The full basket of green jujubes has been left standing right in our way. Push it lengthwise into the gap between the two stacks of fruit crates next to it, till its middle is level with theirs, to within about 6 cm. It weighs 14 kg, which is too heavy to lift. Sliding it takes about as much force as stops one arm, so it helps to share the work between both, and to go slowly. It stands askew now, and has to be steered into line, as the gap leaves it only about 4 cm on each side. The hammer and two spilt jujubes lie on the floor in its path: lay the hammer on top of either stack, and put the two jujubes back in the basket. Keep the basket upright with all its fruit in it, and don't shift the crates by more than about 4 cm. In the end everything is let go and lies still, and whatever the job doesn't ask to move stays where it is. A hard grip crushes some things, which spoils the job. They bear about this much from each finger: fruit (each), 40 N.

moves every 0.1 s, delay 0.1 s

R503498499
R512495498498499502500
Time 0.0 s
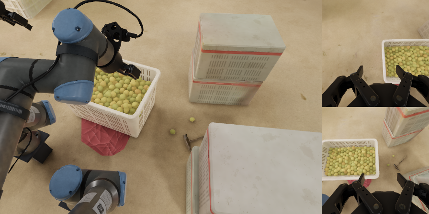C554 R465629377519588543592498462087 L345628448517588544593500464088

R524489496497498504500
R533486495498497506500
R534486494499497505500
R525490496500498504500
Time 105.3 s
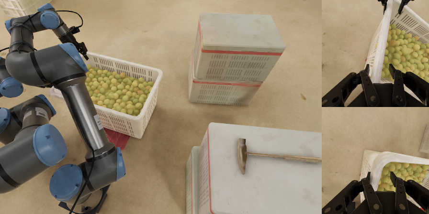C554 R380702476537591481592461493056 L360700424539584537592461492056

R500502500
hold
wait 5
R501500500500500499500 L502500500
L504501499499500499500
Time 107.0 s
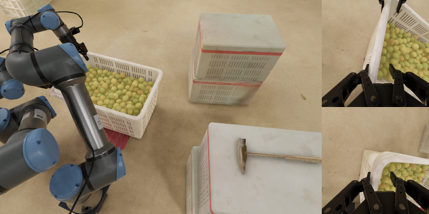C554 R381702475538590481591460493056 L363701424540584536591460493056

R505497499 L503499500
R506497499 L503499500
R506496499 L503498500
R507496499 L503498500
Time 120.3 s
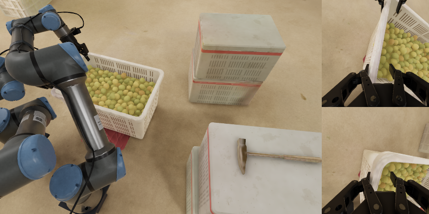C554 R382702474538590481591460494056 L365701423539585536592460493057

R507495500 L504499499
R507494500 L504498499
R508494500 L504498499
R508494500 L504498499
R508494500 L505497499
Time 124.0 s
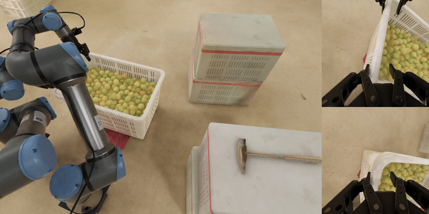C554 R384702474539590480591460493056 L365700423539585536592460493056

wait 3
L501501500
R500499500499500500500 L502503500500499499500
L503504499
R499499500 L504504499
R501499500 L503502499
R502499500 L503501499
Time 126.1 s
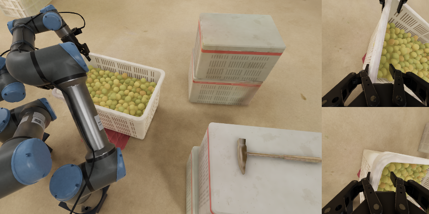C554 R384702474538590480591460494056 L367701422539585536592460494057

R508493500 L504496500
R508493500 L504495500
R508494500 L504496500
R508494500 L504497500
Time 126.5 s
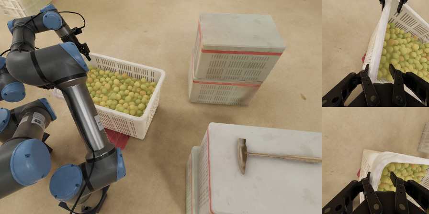C554 R384702474538590480591460494056 L367700422539585536592460494057

R508495501 L503498501
R508495500 L504497501
R508495500 L504498500
R508495500 L504498500
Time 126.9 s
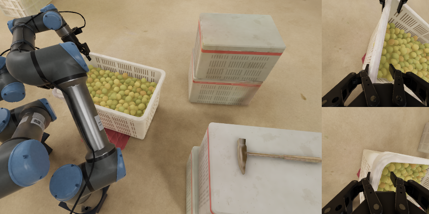C554 R385701474538590480591460494056 L367700422539585536592460494057

R508496500 L504498500
R508496500 L504498500
R508496500 L504498500
R509495500 L505498500
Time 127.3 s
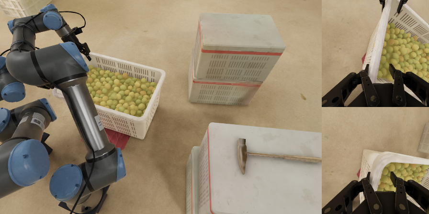C554 R385701474538590480592460494057 L367700422539585536591460494057

R508495500 L504498500
R509495500 L504498500
R508496500 L504499500
R508496500 L504498500
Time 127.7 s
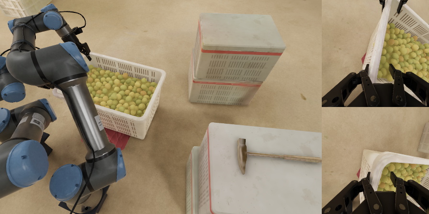C554 R385701474538590480592460494057 L368700422539585536592460494057

R508496500 L504499500
R508496499 L504499499
R508496500 L504499500
R509496500 L504498500
R509496500 L504498500
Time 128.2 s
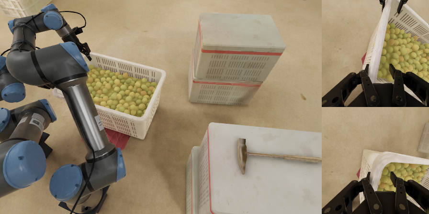C554 R386701474538590480592460494057 L368700422539585536592460494057

R508496499 L504499499
R509496499 L504499499
R509496500 L505498500
R509496500 L505498500
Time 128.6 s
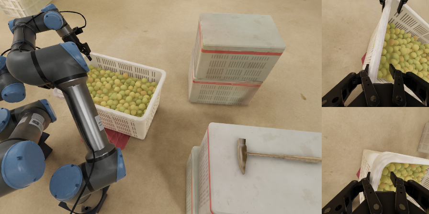C554 R386701474538590480592460494057 L368700422539585536592460494057

R509495500 L505498500
R508496499 L504499499
R500500500 L500500500
R500500500 L500500500500500500500
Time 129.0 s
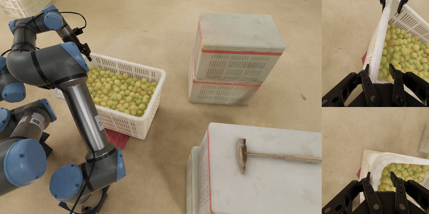C554 R385702474538590480592460494056 L367701422539585536592460494056

R499499501
R500497500
R499498501
hold
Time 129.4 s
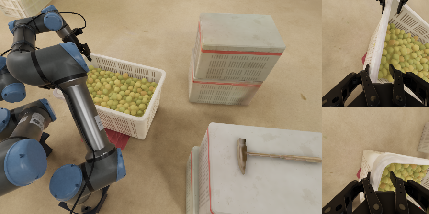C554 R385702474539590480591459494056 L367701422539585536592460494056

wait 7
R500500498 L500500499
R500499497499500501500 L500501498500501499500
R501499498 L501500498
R502496499
R504497500 L502499500
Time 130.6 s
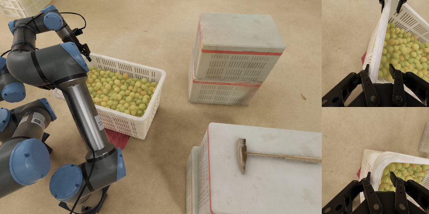C554 R385703473538590479591460494056 L368701422540584535591459494056

R505497500
R505497500 L502499500
R506496500 L503499500
R507496499 L503498500
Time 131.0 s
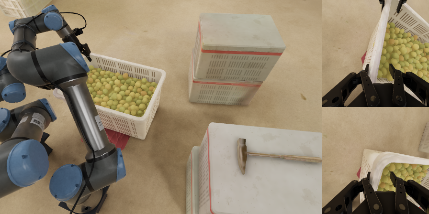C554 R385703473538590479592460494056 L368701422540585535591460494057

R507495499 L503498500
R507495499 L503497500
R507494499 L504497500
R508494499 L504496500
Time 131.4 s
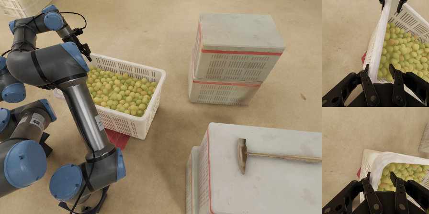C554 R385703473537590479592461494056 L368701422539585535591460494057

R508493499 L504496500
R508493499 L504496500
R509493500 L504495500
R508493500 L504496500
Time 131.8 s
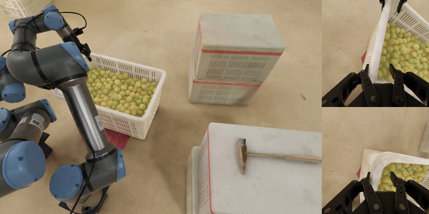C554 R386702473537590479592461494056 L368701421539585535591460494057

R509493500 L504495500
R508494500 L504496500
R508494500 L504497500
R508494500 L504497501
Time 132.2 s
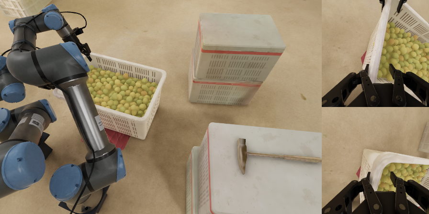C554 R386702473537590479592461495056 L369700421539585535591460494057

R508495500 L504497501
R508495500 L504498501
R508495500 L504498500
R508495500 L504498500
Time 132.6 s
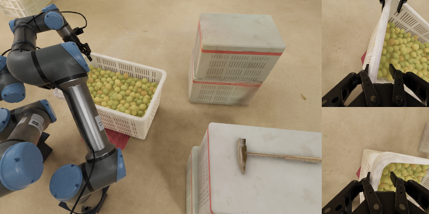C554 R386702473537590479592461494056 L369700421539585535591460494057

R508495500 L504498500
R508495500 L504498500
R509495500 L504498500
R509495500 L504498500
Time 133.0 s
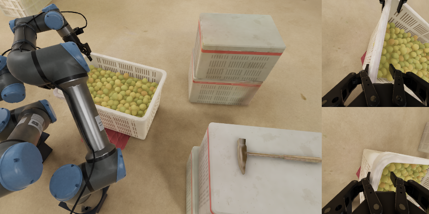C554 R386701473537590479592461494056 L369700422539585535592460494057

R509495500 L504498500
R509496499 L504498500
R509495499 L505498500
R509496500 L505498500
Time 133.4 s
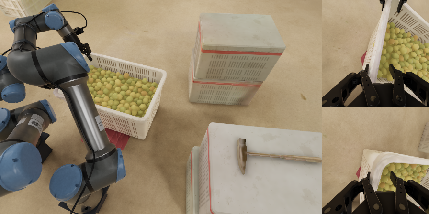C554 R387701473537590479592461495056 L369700422539585535592460494057

R509495499 L505498500
R509496499 L504498500
R500500500 L500500500
R500500500 L500500500500500500500
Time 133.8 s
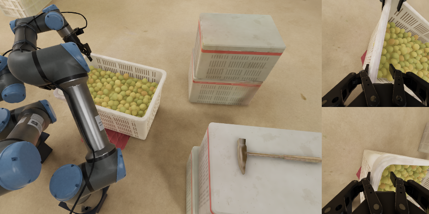C554 R386703474537590479592461494056 L369701421539585534592460495057

R499499502 L496499501
R500497500 L495501500
L496499500
L500498500
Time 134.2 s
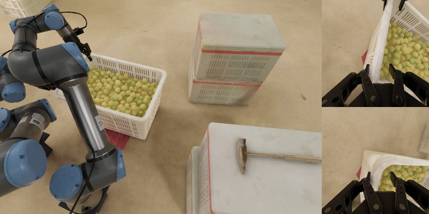C554 R386702474538590479592460494056 L368702421539585534592460495056

hold
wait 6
R500499499 L501500500
R500499497500500499500 L502500500501500499500
R499498496 L503500500
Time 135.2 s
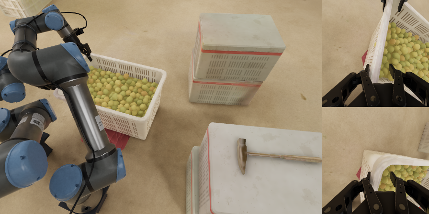C554 R386703474538590479591460494056 L368701421539585535592460494056

R499497496 L503501499
R501497497 L503501499
R502497499 L502501499
R503497500 L502501499
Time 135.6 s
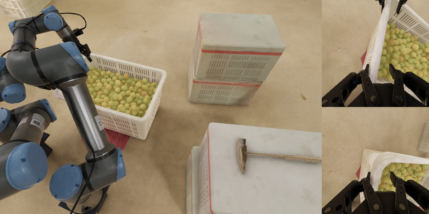C554 R386703472539590479591459494056 L369701421540585536591460494056

R504497500 L502501499
R505496500 L502501499
R506496500 L503501499
R506495500 L503500499
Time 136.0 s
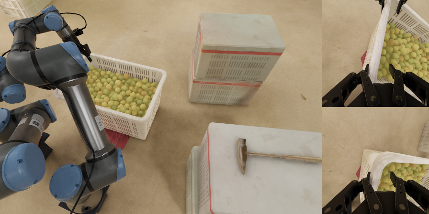C554 R386703472538590479591460494056 L369701421539585536591460494057

R506495500 L503499498
R507494500 L503499498
R507494500 L504499498
R508493501 L504498500
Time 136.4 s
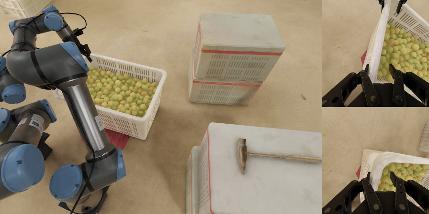C554 R386703472538590479591460495056 L369701421539585535592460494057

R508493501 L504498499
R508493501 L504498499
R508493500 L504497499
R508493501 L504497499
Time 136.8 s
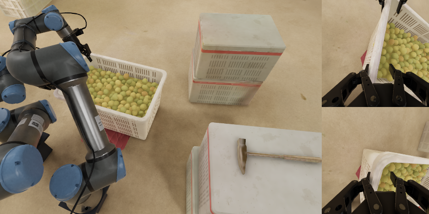C554 R386702472538590479591460495056 L369700421539585536592460494057

R508493501 L504497499
R507494501 L503499500
R508494501 L503499500
R508494501 L503499500
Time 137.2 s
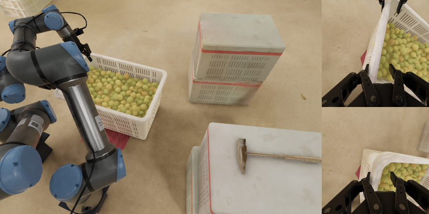C554 R387702472538590479591460495056 L370700421539585535592460494057

R508494501 L504499499
R508494501 L504499499
R508494501 L504499500
R508495501 L504500500
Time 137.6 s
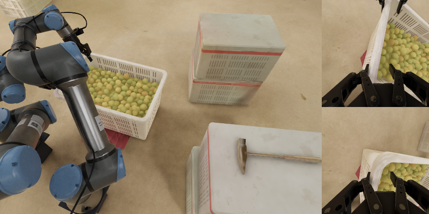C554 R387701472538590479591460495056 L370700421539585536592460494057

R508495501 L504500500
R508495500 L504500499
R508495500 L504500499
R508495500 L504500499
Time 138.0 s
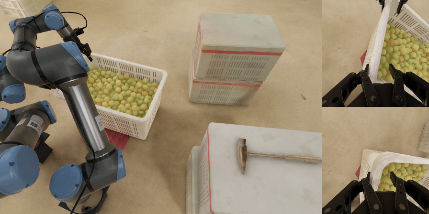C554 R387701472538590479591460494056 L370699421539585536592461494057

R508495500 L504500499
R509495500 L505500499
R509495500 L505500499
R509495500 L505500499
R509495500 L504500499
